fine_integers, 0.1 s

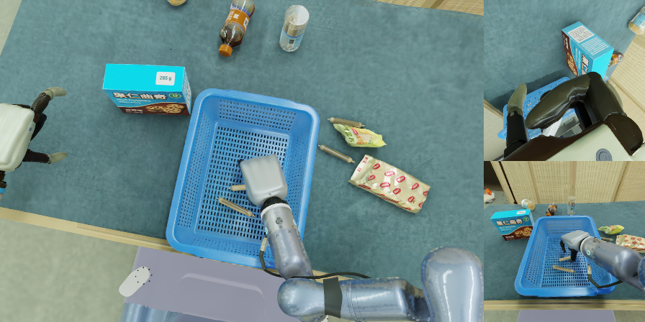R 348 2 27, -22 45 -86, 89 45 0, 42, tips -31 96 116, -48 130 135, -43 83 84, -52 90 63, -65 85 49. L 360 367 181, 46 -52 -72, 86 4 52, 106, tips 14 67 141, 28 160 148, 27 82 90, 50 87 92, 55 81 62. Camera 223 10 805, 22 2 -97, 21 -98 3
34800,204,2710,-13943,-22730,-3838,4182,-3118,9641,11561,-4784,12975,13488,-4312,8331,8383,-5244,8973,6342,-6480,8520,4938,35971,36729,18090,17709,15814,-21,10600,1411,6659,14066,2840,16008,14798,2730,8155,9023,4986,8674,9168,5465,8056,6230

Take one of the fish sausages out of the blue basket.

34729,300,2306,-13950,-22734,-3828,3948,-3121,9635,11568,-4784,12985,13490,-4311,8331,8383,-5243,8973,6341,-6482,8520,4940,35971,36729,18090,17709,15814,-21,10600,1411,6659,14066,2840,16008,14798,2730,8155,9022,4987,8676,9171,5466,8056,6231
